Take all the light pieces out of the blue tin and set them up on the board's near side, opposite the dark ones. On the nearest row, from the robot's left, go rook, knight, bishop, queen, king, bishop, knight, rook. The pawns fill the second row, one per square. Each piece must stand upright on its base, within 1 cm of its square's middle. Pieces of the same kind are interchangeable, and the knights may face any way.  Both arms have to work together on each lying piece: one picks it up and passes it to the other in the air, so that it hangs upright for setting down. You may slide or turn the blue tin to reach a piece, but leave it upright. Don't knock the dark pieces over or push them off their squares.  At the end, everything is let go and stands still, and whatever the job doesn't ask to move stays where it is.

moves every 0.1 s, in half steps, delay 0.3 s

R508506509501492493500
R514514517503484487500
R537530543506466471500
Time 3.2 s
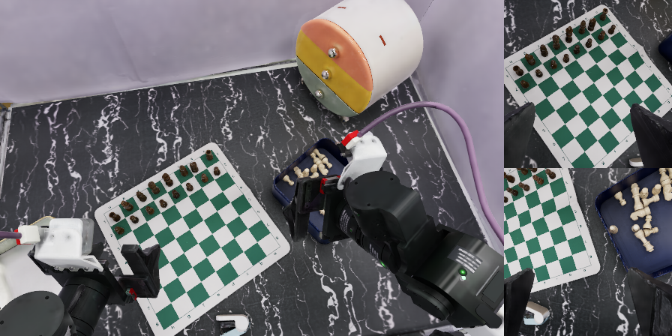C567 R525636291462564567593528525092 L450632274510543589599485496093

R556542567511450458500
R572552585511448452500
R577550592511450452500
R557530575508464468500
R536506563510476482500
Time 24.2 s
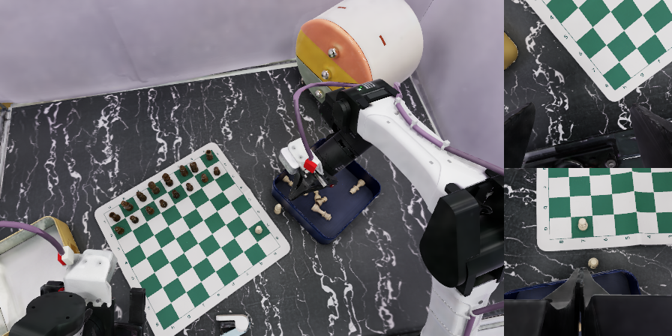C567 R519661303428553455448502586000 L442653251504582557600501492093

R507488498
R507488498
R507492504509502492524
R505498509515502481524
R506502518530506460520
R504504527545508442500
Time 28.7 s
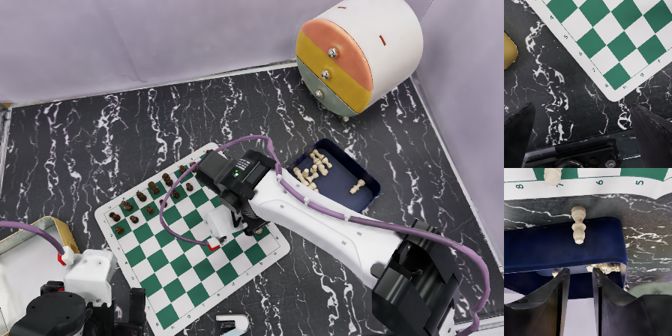C567 R513672303515598515447495585023 L442653251504582557600501492093

R502518494
R502516494
R502516494
R502516494
R501520496
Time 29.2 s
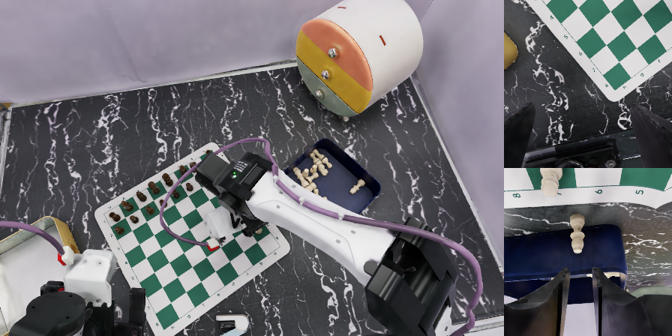C567 R513674303515598515447496585023 L442653251504582557600501492093

R500522497
R497528500500500500500
R496532502
R498530499
R501524498
R501514498
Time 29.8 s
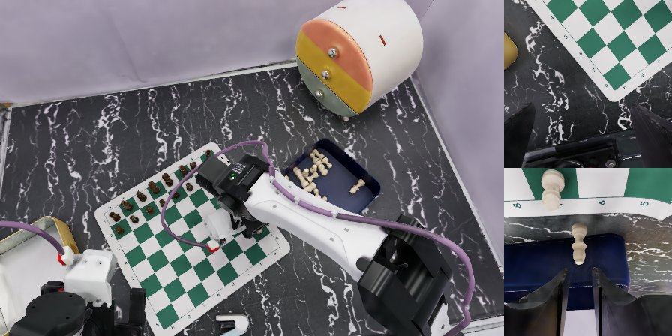C567 R513677303516598513447498585023 L442653251504582557600501492093

R497504500
R496498502502500501476
R496496502500500500476
R497496500500500500486
R497496500500500500489
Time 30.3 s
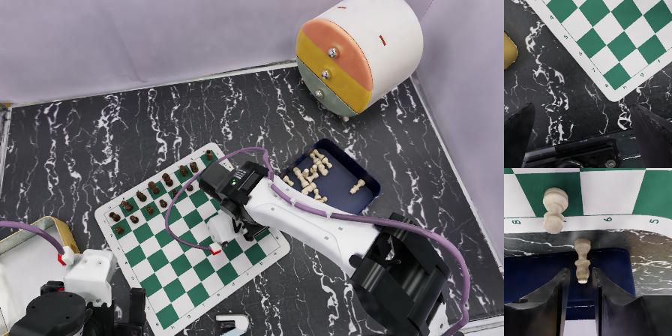C567 R514682302516598513447498585019 L442653251504582557600501492093

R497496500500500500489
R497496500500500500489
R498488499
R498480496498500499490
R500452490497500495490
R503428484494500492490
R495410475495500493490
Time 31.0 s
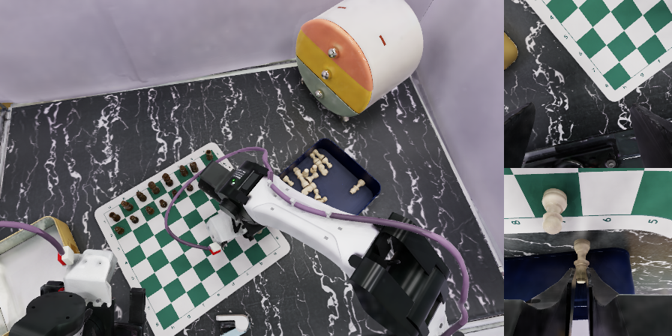C567 R514681302517598513447498585011 L442653251504582557600501492093

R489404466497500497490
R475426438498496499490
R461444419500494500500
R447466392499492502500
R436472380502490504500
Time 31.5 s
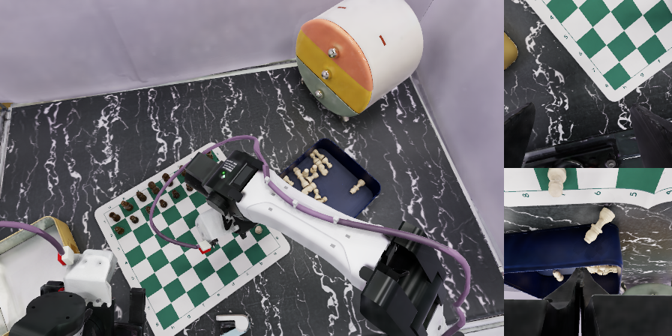C567 R509669300516598513446498584000 L442653251504582557600501492093

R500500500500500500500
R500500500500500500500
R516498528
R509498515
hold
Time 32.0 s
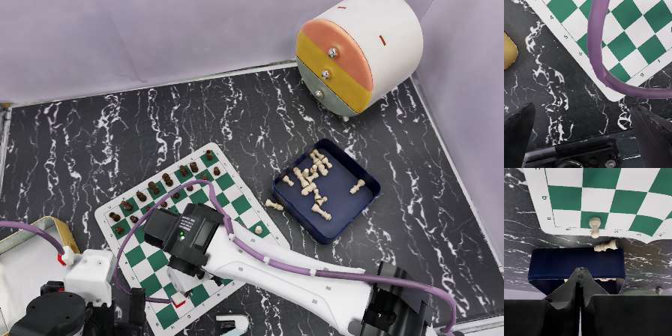C567 R499667283516598513439500579000 L442653251504582557600501492093

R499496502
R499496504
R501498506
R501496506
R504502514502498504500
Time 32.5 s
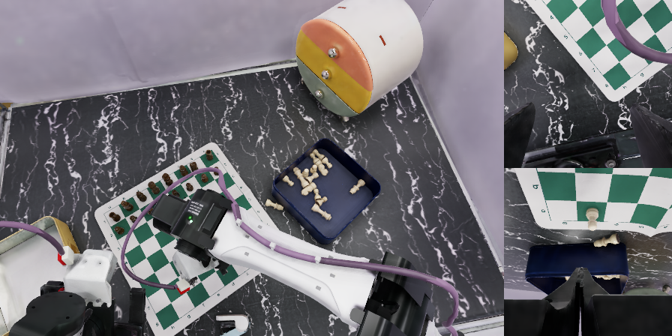C567 R501667285517598512441500581000 L442653251504582557600501492093

R508510522502496507500
R524524540503492513500
R539532553502490517500
R555528566502492520500
R554518570504494524500
R547520556503494521500
R541528541503496515500
R533522529501496511500
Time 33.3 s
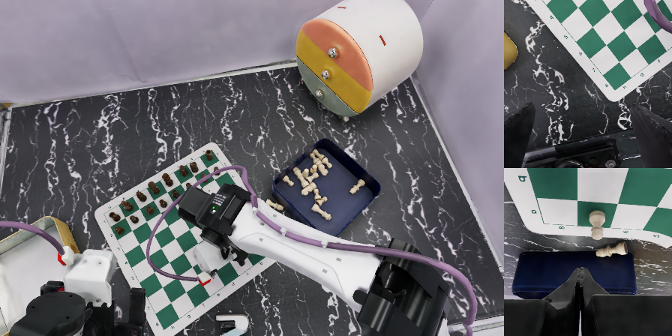C567 R509676291516598511439502579000 L442653251504582557600501492093

R530514527501498508500
R527498530501498508500
R530488533501498508500
R533484532501500508500
R536482529502500507500
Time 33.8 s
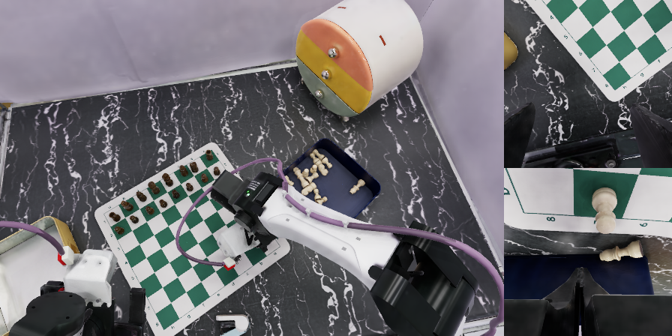C567 R518683298514598510438501579000 L442653251504582557600501492093

R531480523502500507500
R524480517502502507500
R517480511503502505500
R512482507503502505500
R504480498503502505500
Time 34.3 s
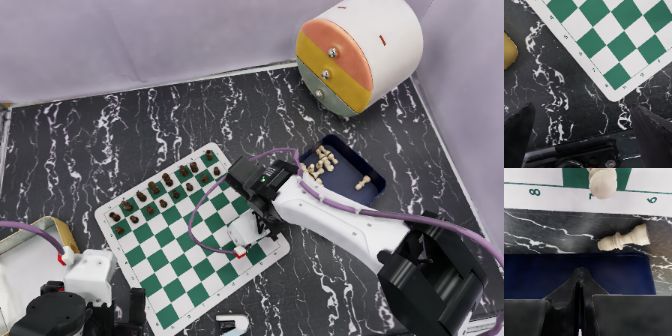C567 R523683303513599509439501579000 L442653251504582557600501492093

R499478489503502505500
R486474483502514510500
R477470478504528514500
R464466484505552522500
R455462494504570529500
R450462508504584537527
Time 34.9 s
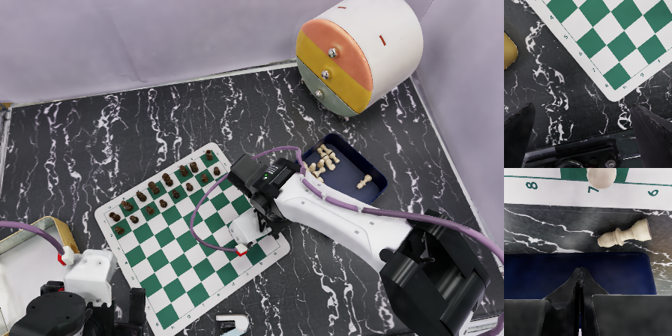C567 R524683302513599509442500581000 L442653251504582557600501492093

R456472513498592537527
R460486511492594535523
R467492515488596534500
R468492517485594534500
R464488519484592536500
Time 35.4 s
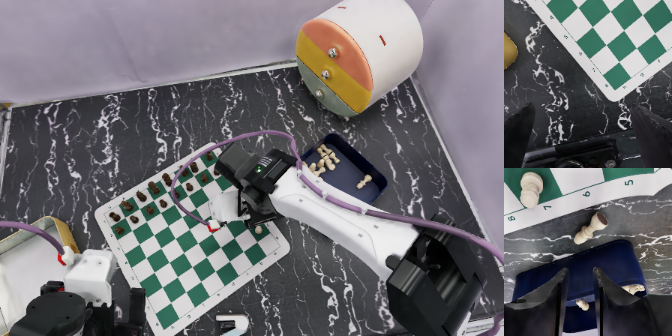C567 R514677304499599512475488596025 L442653251504582557600501492093

R465492523487574531500
R471500526491554526500
R482508519493534518500
R487510513495522512500
R489504514498514512500
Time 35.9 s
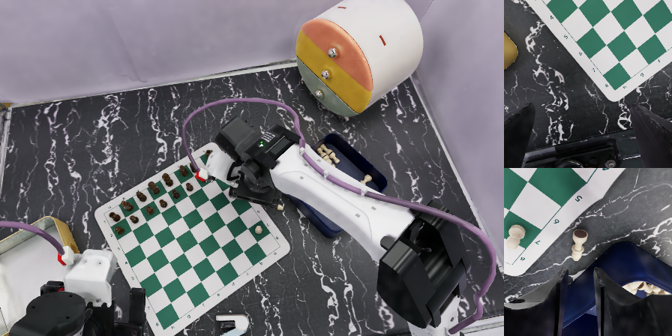C567 R509676308488599510528494596026 L442653251504582557600501492093

R489500514500510510500
R490496515502508510500
R490496515502506510500
R490496515502506510500
R491496514502506510500
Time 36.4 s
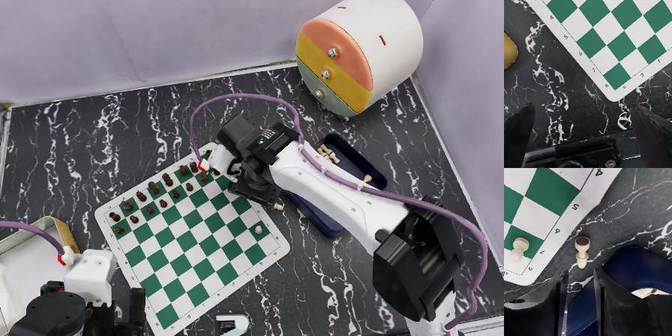C567 R508677307487599508535497594026 L442653251504582557600501492093

R494496513501504508500
R495496509501502506500
R496496505
R496496502
R497498500
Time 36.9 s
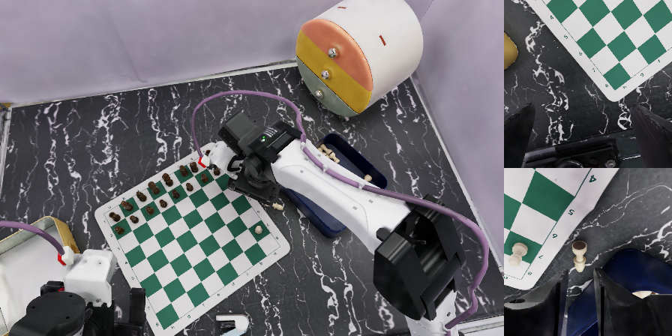C567 R508677309484598509537497593026 L442653251504582557600501492093

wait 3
R498506499
R497510497
R497520495
R496532492
R500536487495500496500
R507540482492500494500
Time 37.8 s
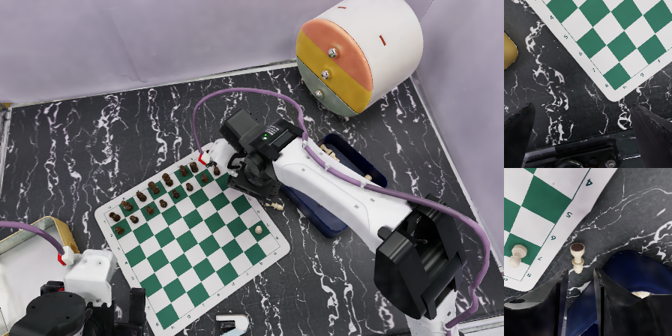C567 R507677309483598509537498593026 L442653251504582557600501492093

R508534484492500494500
R508526484495500493500
R507520482494500495500
R507520482494498495500
R507518482494498495500
